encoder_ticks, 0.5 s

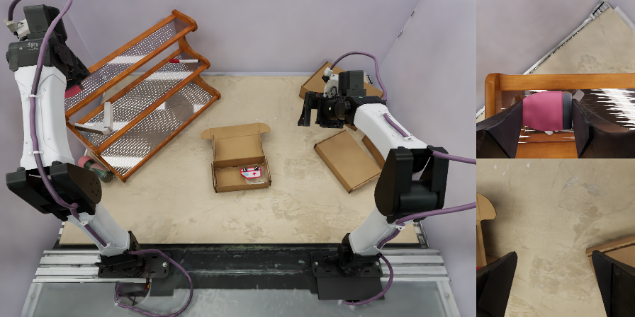R joints 2 100 76 -29 -15 6, 427 -239 129, 57 29 -77, 11 -96 -28, 87. L joints 12 103 121 -65 -27 -26, 411 461 321, 50 57 -65, 76 -65 1, 53. Camera -114 13 861, 48 -1 -88, 0 -100 1
2072,3180,2909,1721,1872,2120,87,2187,3216,3424,1312,1743,1747,53

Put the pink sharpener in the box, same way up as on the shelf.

2072,3180,2909,1721,1872,2120,87,2129,3204,3507,1181,1700,1694,38
